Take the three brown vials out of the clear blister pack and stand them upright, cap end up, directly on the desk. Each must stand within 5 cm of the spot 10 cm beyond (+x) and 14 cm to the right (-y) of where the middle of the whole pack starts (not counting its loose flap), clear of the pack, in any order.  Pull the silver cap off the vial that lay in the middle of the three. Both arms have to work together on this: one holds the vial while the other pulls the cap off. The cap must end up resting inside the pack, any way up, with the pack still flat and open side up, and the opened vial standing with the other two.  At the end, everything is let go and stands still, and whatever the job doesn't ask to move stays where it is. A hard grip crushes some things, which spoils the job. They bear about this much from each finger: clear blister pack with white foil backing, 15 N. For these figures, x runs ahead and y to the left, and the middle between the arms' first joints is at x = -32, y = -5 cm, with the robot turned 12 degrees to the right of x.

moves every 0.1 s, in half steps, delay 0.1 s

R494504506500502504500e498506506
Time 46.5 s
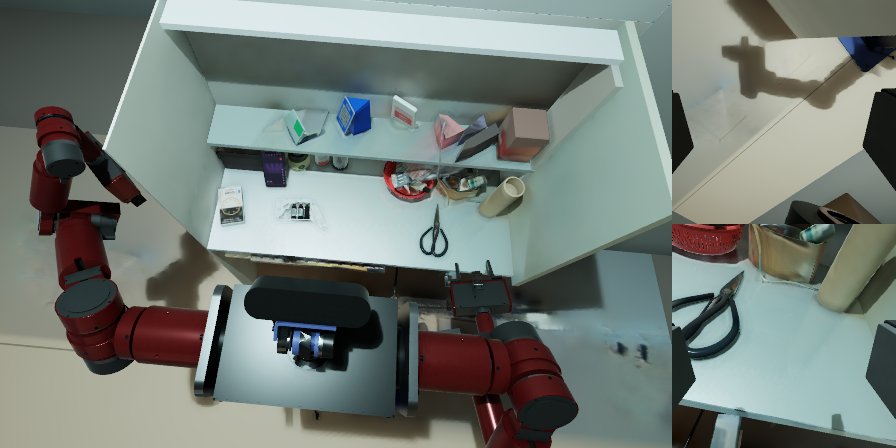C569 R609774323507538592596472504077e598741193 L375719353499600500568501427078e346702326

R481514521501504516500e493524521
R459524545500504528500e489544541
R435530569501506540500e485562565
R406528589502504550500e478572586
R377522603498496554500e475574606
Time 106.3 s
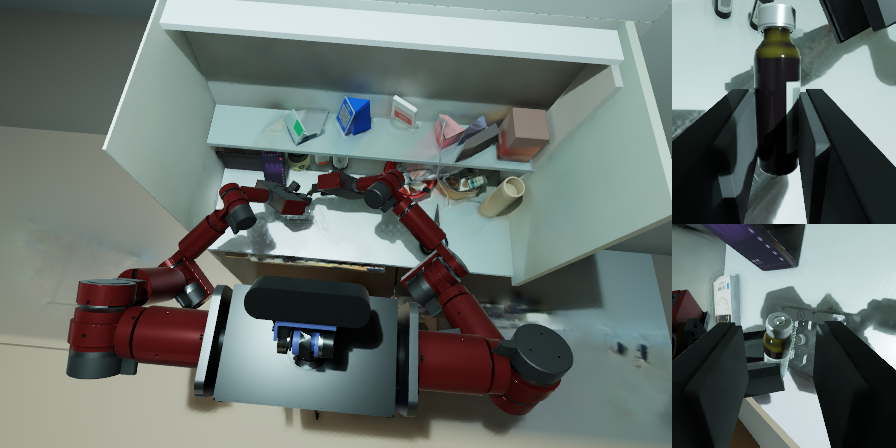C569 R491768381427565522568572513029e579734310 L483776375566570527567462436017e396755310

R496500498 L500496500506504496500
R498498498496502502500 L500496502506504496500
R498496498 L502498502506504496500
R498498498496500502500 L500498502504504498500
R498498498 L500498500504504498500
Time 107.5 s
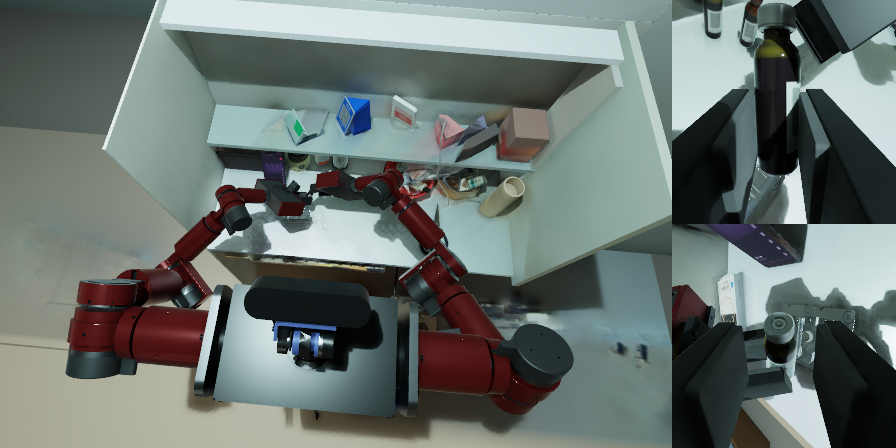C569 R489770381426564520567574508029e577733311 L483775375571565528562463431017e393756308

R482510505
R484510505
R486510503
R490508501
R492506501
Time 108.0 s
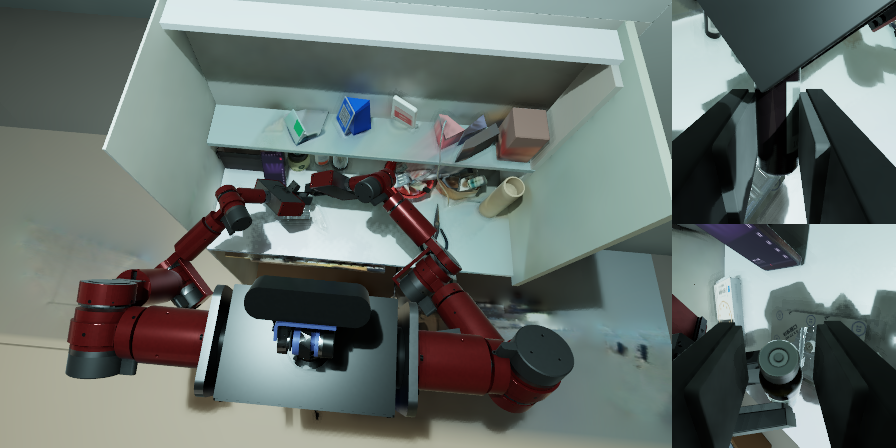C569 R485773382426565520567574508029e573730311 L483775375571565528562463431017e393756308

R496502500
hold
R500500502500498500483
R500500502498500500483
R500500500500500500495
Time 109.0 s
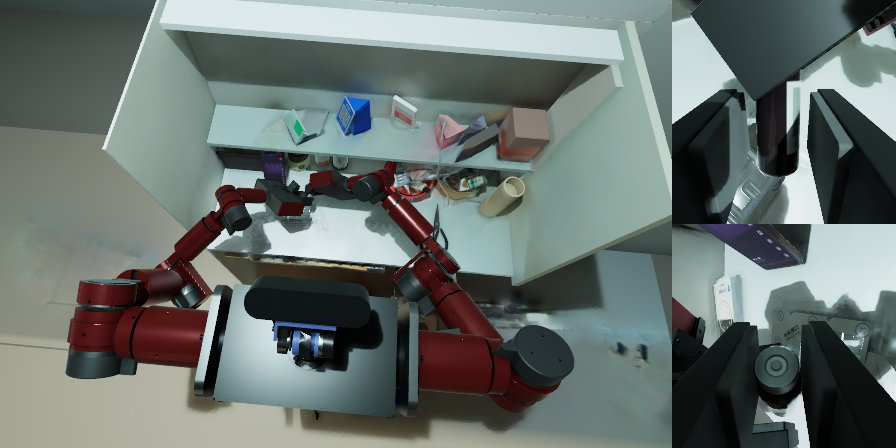C569 R485773382426564519567574509017e572729311 L483774375571565528562463430024e393756308

hold
hold
hold
hold
R506508504 L492494497500500500509
R515514507 L485486493500500500509
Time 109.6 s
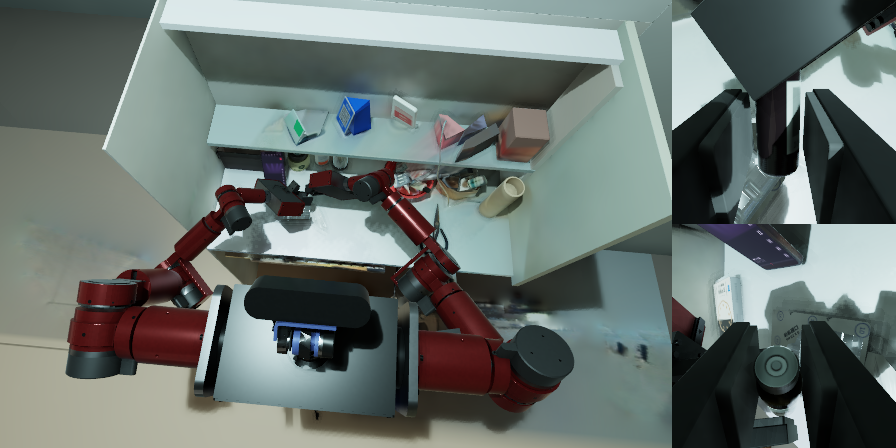C569 R485773383426564519567574509017e572729311 L483774375571565528562463430025e393756308

R517514513 L485488489
R513514515 L487490487
R509510513514498493500 L489492485
R507508512527494486500 L491492485
R509512507529494484500 L491494485
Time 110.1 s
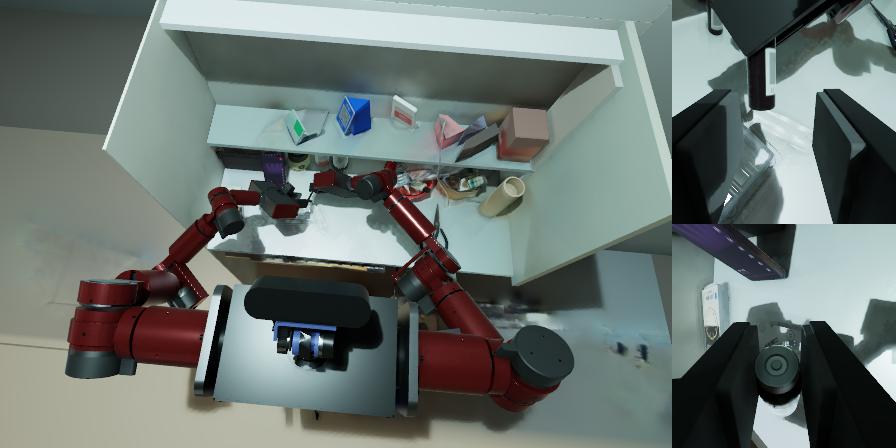C569 R488776386429566525570569518017e573730311 L479771371571565528562463430031e390757307

R509512509527494484500 L491494485
R509512509527494484500 L493494486
R509512511529494484500 L493494488
R509514513529494484500e516512495 L493496490
R509514513527494484500e516508497 L495496490
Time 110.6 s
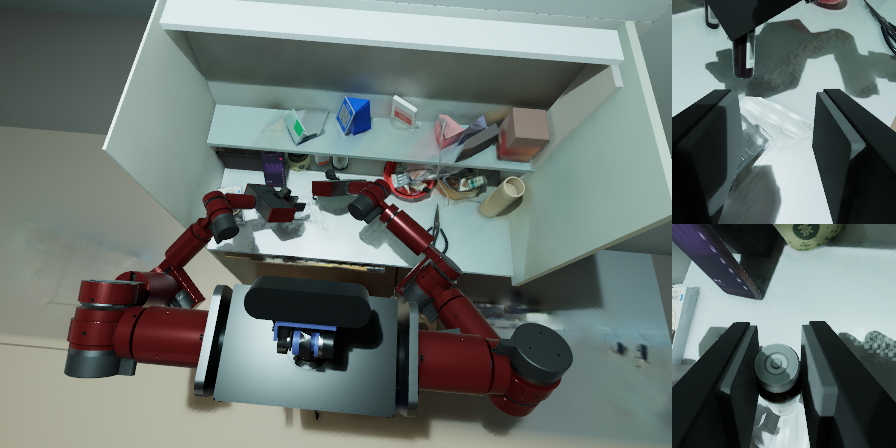C569 R490779390437567540578549539017e575735308 L477769368571565528561463430031e388758305

R511512507515496491500 L498498494
R507508508514496493500 L498500496e490496505
R507510512519496489500 L498498496e488496505
R507510508517496491500
R507508508515496491500
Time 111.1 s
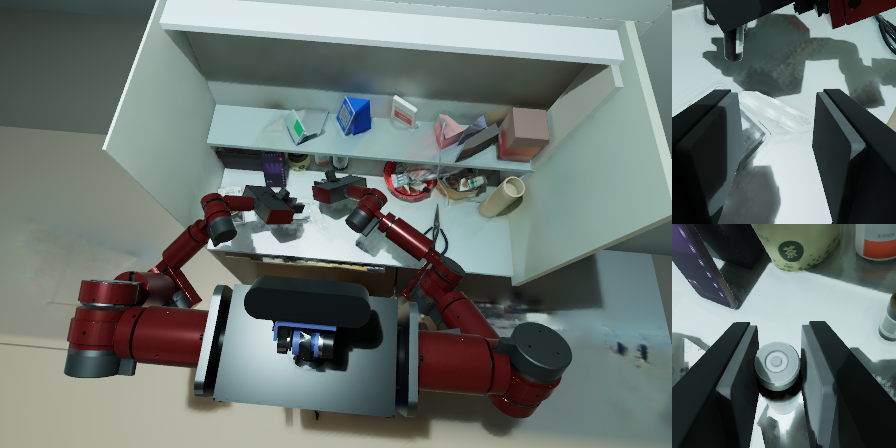C569 R492781393442565549580534550017e577737307 L477769367571565528562463430031e387758305

R507508510515498491500
R505508508514498493500
R504508506512496493500e510500501
R504506506512498493500e510500503
R509506507512498493500
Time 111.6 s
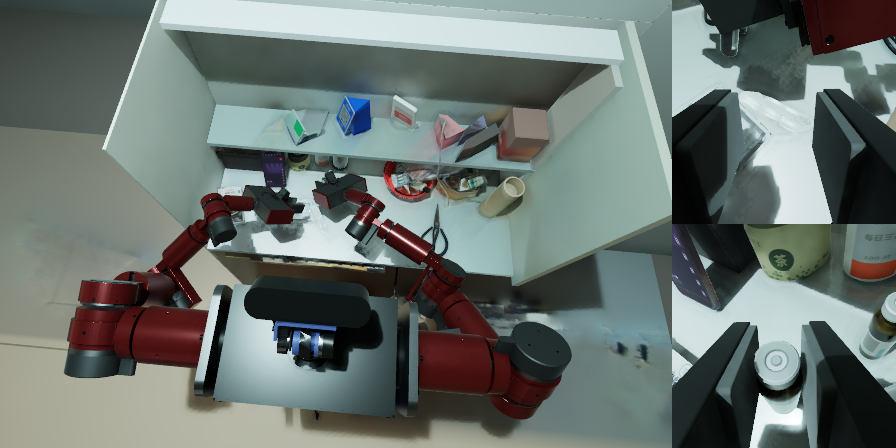C569 R493782395445562555580522555017e578739306 L477769367571565528562463430031e386758305

R504506506510498493500
R504506506508498493500
R502504504508498495500
R502504504508498497500
R502504502506498498500 Le490494507
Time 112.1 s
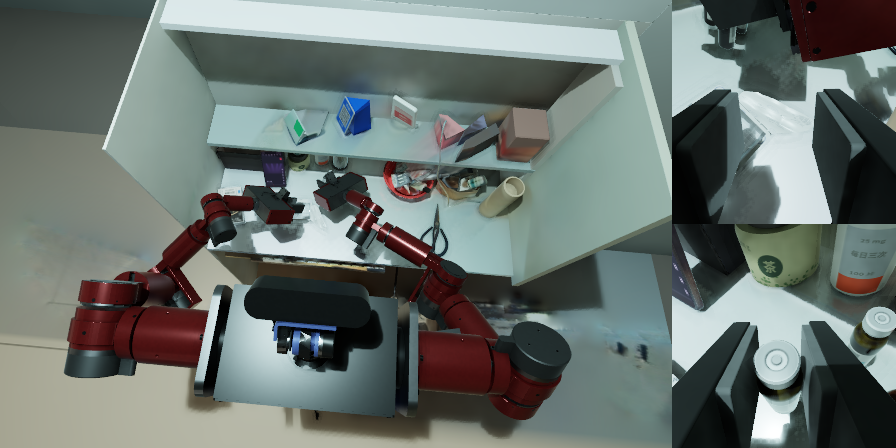C569 R494783396447559560580512559017e579740305 L477769367571565528562463430031e386758305

R504504502506500496500 Le488494507
R502504502506500498500
R502504502504498498500
R504504504504498496500
R502502504506500496500
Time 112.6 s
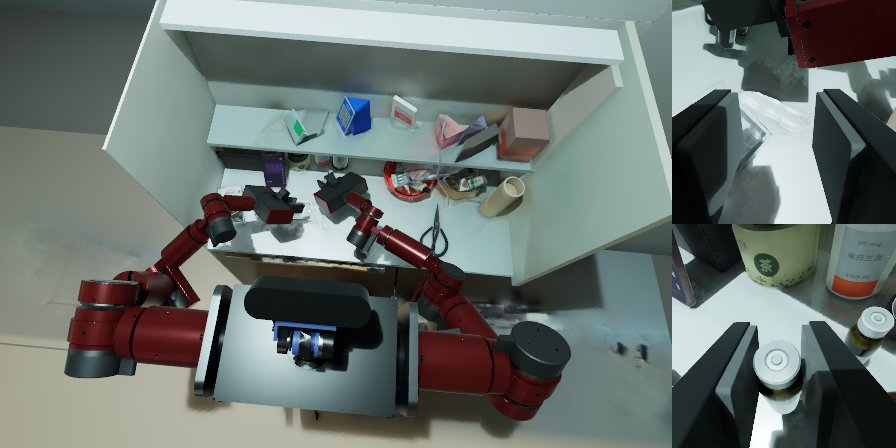C569 R495784397448558562580507560017e579741304 L476769367571565528562463430031e385757306

R502502504508500497500
R500504502506498498500
R502506502504498496500
R502502504506498498500
R502502504506500498500
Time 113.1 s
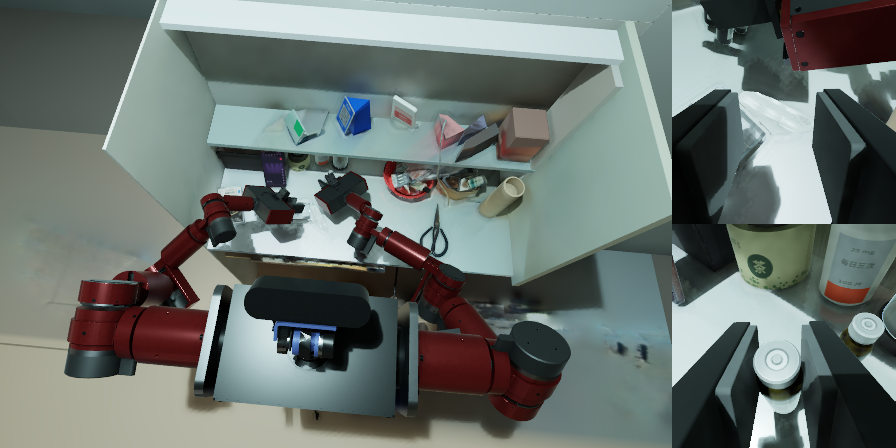C569 R495785398449556565579501561017e579741303 L476769367571565528562463430031e385757306

R502504502
Le492496507
Le492496507
hold
hold
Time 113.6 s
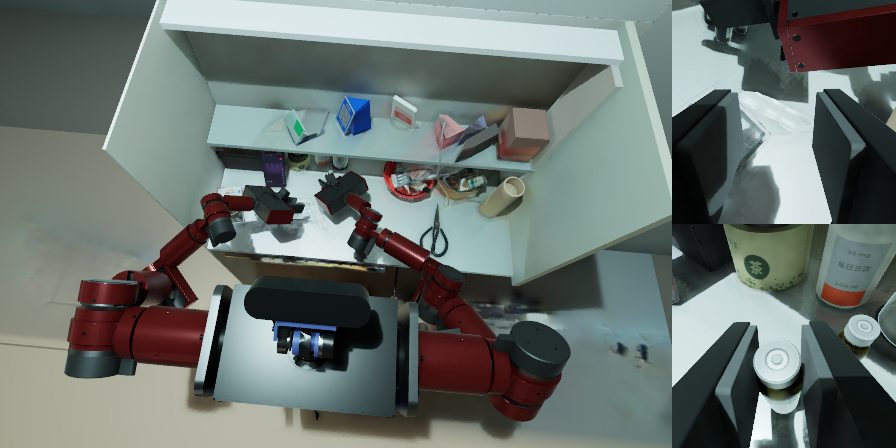C569 R495785398450555566579499561017e578742303 L476769367571565528562463431031e384757306

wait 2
R500506500
R500512500
R500512498
R500510498
R500508500500498500500
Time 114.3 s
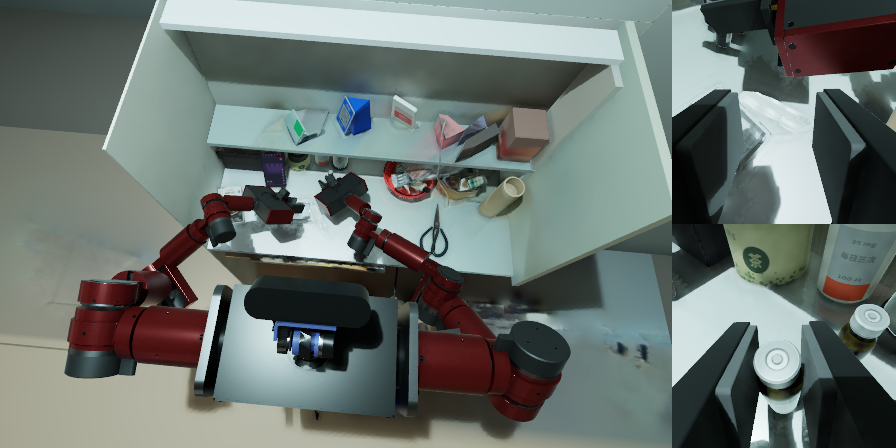C569 R495787398449555566579499561017e578742302 L476769367571565528562463430031e384757307

R500508500
R502506502
R502504500
hold
hold
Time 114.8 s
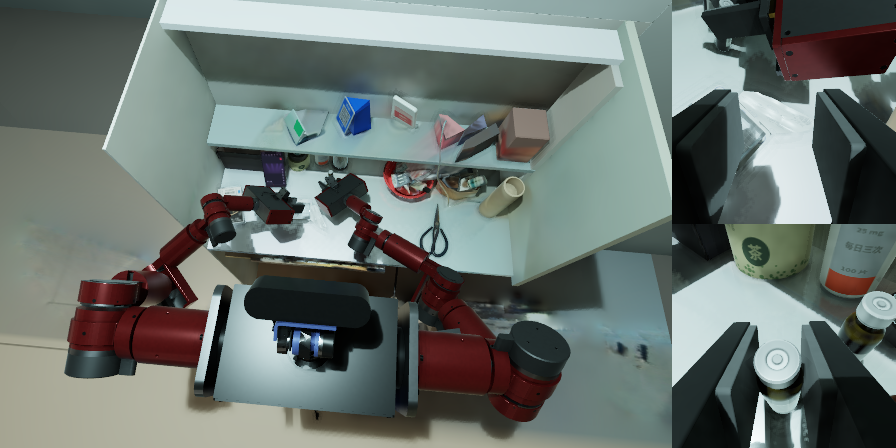C569 R495789398449555566579499562017e577742302 L476769367571565528562463430031e384757307

R500500502500500500514
R500500502500500500508
hold
hold
hold
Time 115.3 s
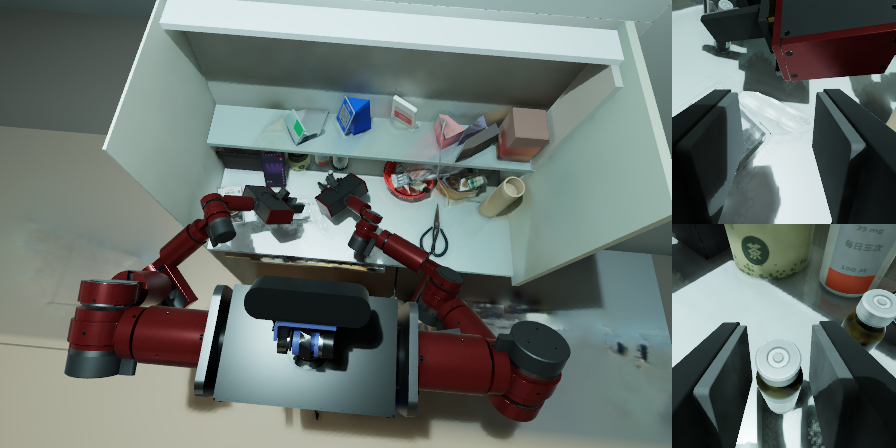C569 R496789398449555566579499562025e578743302 L476769367571565528562463430031e384757307

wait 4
R505492492
R511486485
R515484487
R513482487
R511480489
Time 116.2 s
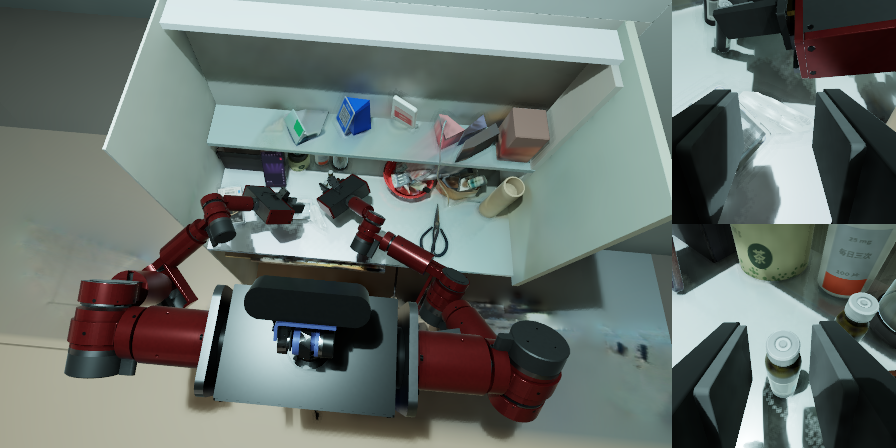C569 R498785395449555566578499562025e582744302 L476769367571565528562463430031e384757307

R509478491
R509478491500500500513
R509478491500500502513
R507476491
R507478491
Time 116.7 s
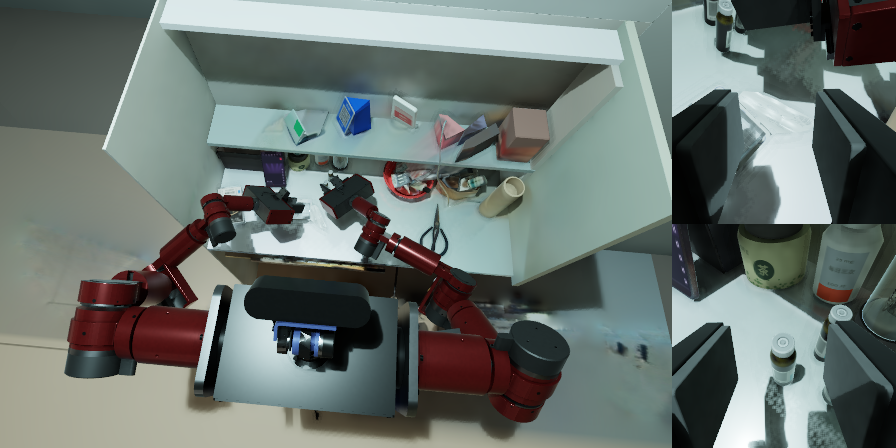C569 R500779392448555566579500562038e587745302 L476769367571565528562463430031e384757307

R507476491
R510476493
R510476493
R508476493
R504486496
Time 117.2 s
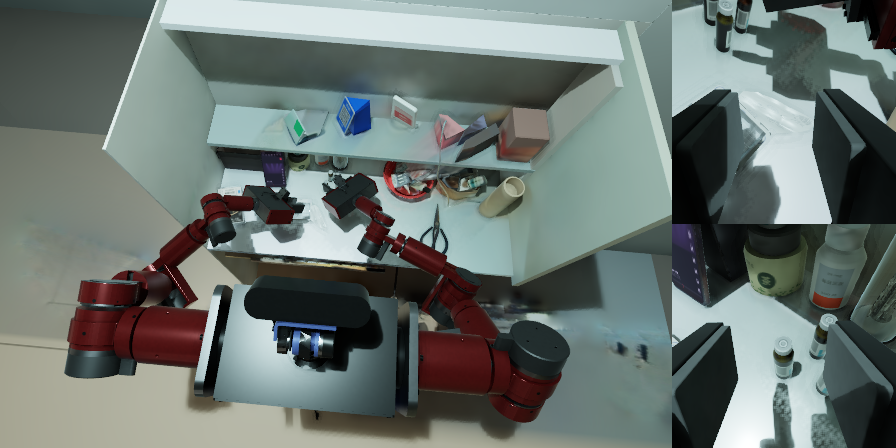C569 R502772390448555566579500562038e590745302 L476769367571565528562463430031e384757307

R502496500
hold
hold
hold
hold
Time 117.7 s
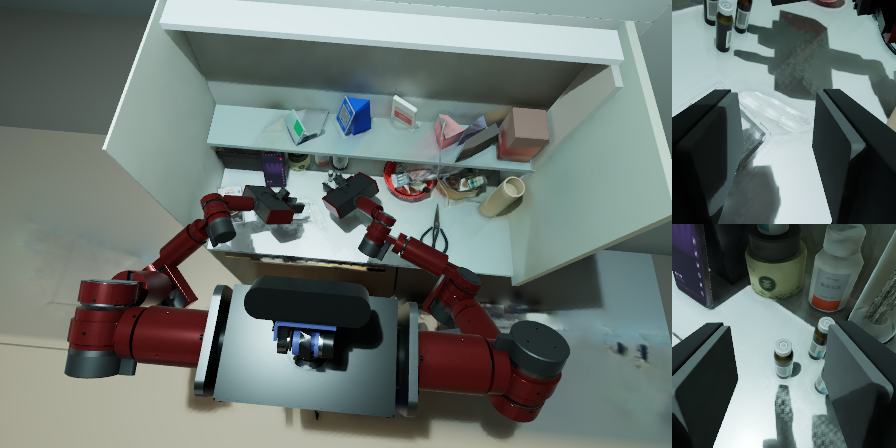C569 R502772390448555566579500562038e591745302 L476769367571565528562463430031e384757307

hold
hold
hold
hold
hold
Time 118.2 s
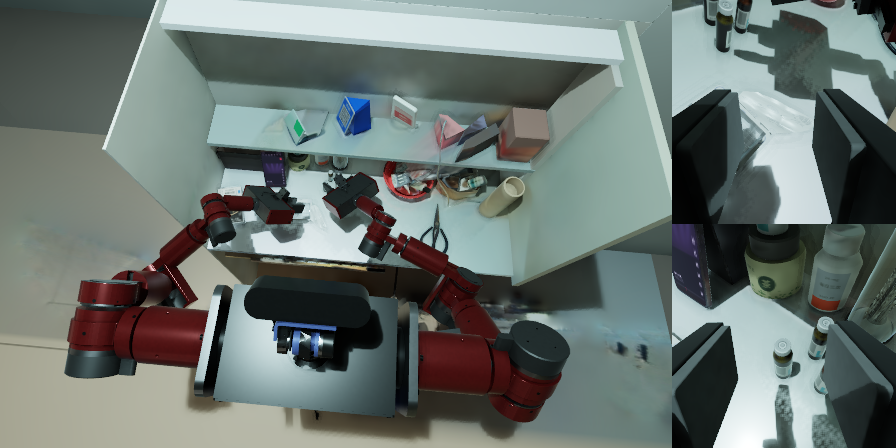C569 R502772390448555566579500562038e591745302 L476769367571565528562463430031e384757307

hold
hold
hold
hold
hold
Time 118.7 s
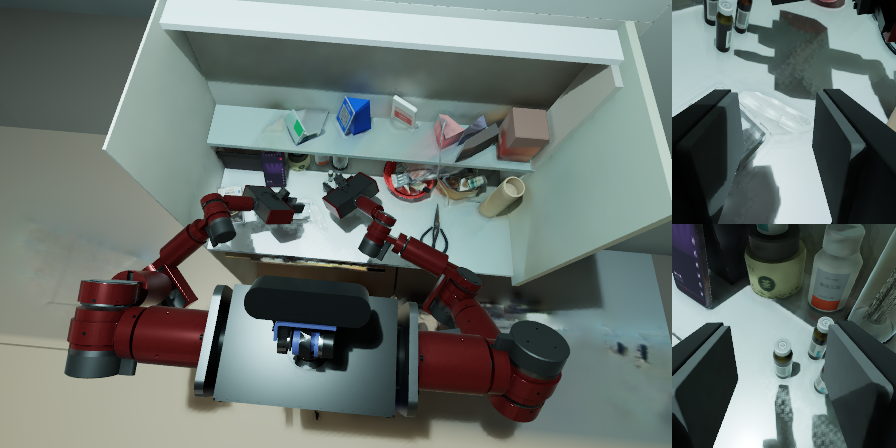C569 R502772390448555566579500562038e591745302 L476769367571565528562463430031e384757307

done
